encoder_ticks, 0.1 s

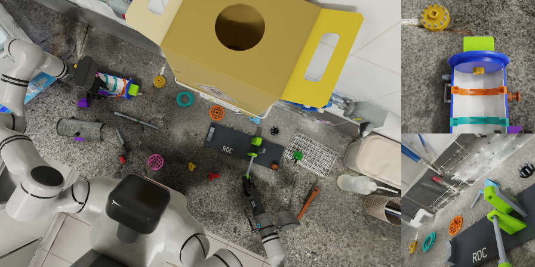R joints -45 70 -101 -104 -39 -47 125, 212 -274 68, 66 56 -50, 6 -70 -71, 16. L joints -19 -68 84 74 101 101 -98, 298 383 46, 4 -26 -96, -99 -15 0, 31. Camera 216 -84 933, 10 4 -99, 41 -91 0
1540,2850,903,865,1606,1512,3466,16,1829,1270,3001,2890,3203,3194,937,31

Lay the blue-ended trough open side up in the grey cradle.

1528,2852,909,868,1611,1500,3457,0,1829,1270,3001,2890,3203,3193,937,31
